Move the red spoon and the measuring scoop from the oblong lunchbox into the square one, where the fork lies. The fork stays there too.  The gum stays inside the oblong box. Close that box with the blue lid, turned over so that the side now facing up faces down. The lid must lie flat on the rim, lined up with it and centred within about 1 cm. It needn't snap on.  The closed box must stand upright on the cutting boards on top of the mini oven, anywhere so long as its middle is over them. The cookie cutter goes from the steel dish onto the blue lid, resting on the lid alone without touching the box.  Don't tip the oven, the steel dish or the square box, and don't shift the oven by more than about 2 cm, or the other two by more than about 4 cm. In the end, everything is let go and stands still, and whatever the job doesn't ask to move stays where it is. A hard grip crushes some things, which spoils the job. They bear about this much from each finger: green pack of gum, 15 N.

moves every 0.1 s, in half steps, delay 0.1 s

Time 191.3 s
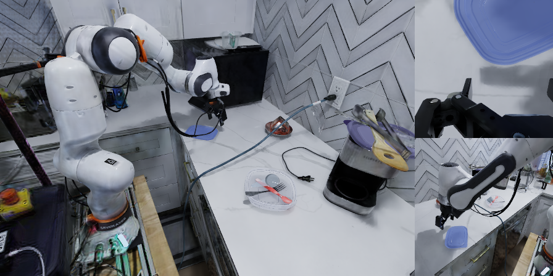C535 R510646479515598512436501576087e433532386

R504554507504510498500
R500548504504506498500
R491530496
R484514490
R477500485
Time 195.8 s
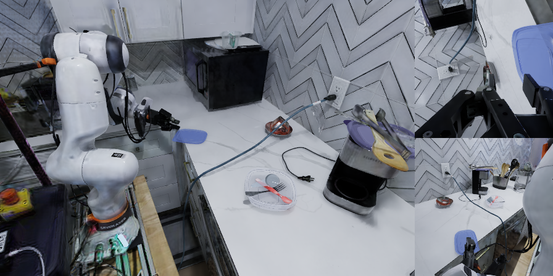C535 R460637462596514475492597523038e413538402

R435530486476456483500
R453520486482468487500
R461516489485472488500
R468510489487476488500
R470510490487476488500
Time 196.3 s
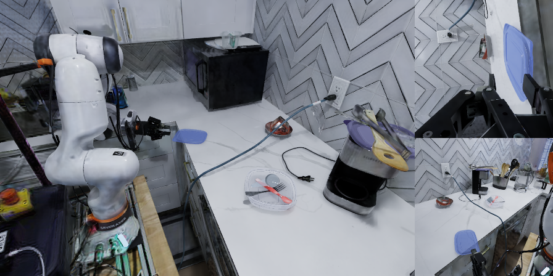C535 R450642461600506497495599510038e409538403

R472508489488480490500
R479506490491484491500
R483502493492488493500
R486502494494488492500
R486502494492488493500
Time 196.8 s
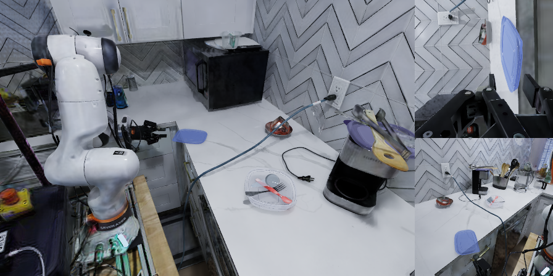C535 R446645461600503507497600504038e407539403

R483502493492488493500
R482502491492488493500
R487500493495492494500
R492496493495494494500
R497494495497498495500
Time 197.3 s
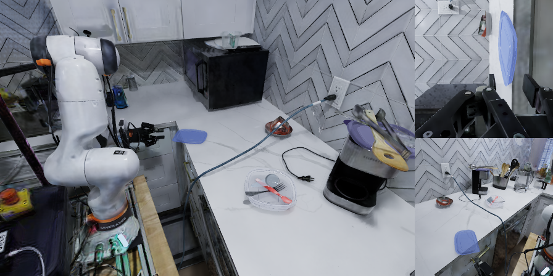C535 R443646461599502513498600501038e405540404

R500494496
R500494496
R500494496
R500494496
R501496497
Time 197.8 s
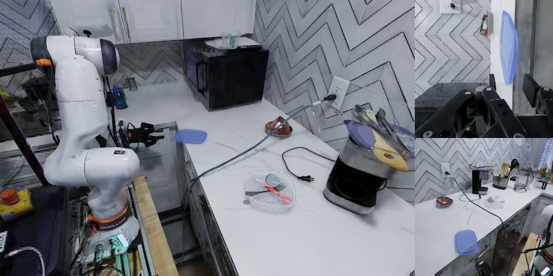C535 R443646460599500513500600501038e405540404

hold
hold
hold
hold
R515514508498504501500
R528528515498508501500
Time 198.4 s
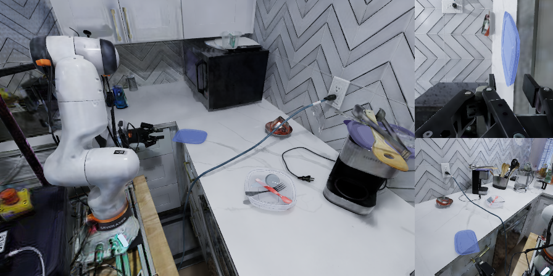C535 R443645460599499513501600501038e405540405

R541538520498510501500
R548544525499510503500
R538538521500508504500
R539530519502506504500
R537524515503504505500
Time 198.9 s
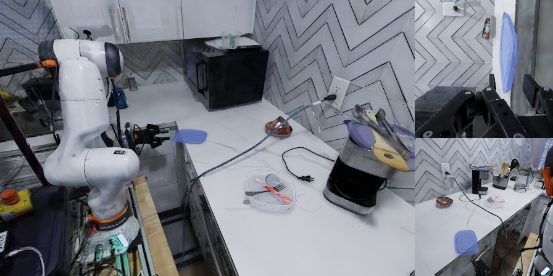C535 R450649462599497510503600499038e407543409

R536518513504504507500
R530518510504504507500
R527516509503502510500
R524516508503502510500
R523514506502502508500
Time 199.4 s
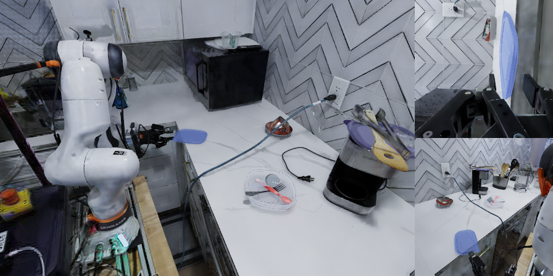C535 R455649463600496509504600499038e408544410

R525512505502502508500
R525510505502502508500
R522510504502502508500
R515510504502502508500
R511510504502500508500
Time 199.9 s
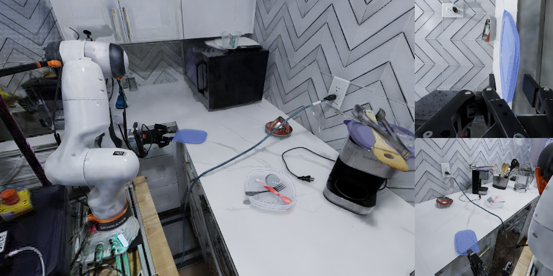C535 R459649463600496508504600499038e409544410

R506510504502500508500
R505510502502500508500
R505510502502500508462
R507508501502500508462
R504502500503500505465
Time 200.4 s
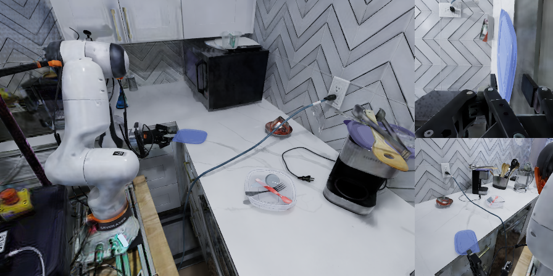C535 R459651464600498508502600499026e410544410

R502498499502500504474
R497496499501500502484
R496498497500500500490
R496498497500500500490
R498500496500500500490
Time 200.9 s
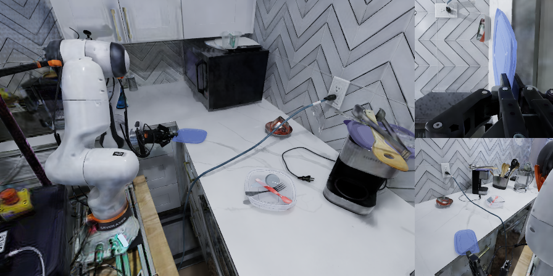C535 R460651464600500508500600500010e411543409

hold
hold
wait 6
R500468500
R500438500
R515412508507510510491
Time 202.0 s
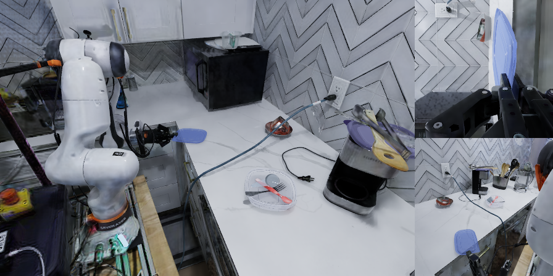C535 R460649464600500508500600501009e411541406

R528396515511516517491
R543400523516526528491
R553412529520530535491
R554424536523532537491
R556434539524532539491
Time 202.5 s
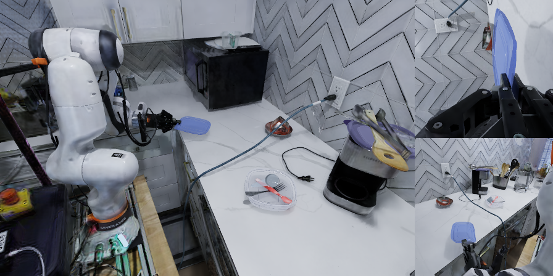C535 R467631468599513496488598516009e414533393

R555440542523532540491
R554444545523532540491
R553442547523530540491
R554440549525530541491
R551434548528526542491
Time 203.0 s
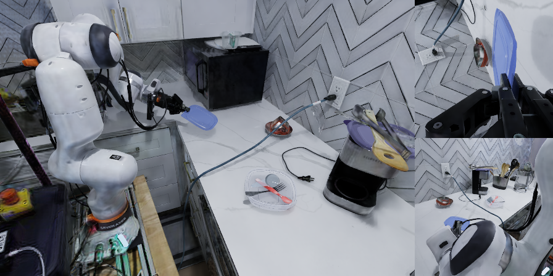C535 R478618475591538482471588538009e417529384

R551426548530522541491
R548418545531516540491
R547412544534510541491
R543406541536506540491
R541400537537502537491
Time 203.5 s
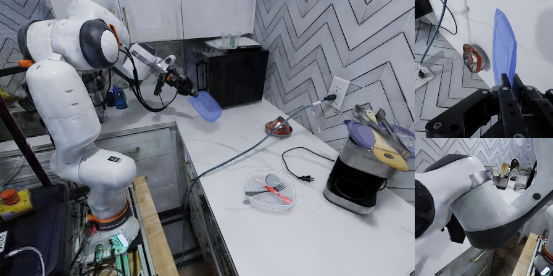C535 R487601482577562485458567562009e419527376

R537396533539496534491
R534394532541492533491
R531392527542486530491
R530390523541484528491
R529390521542482526491
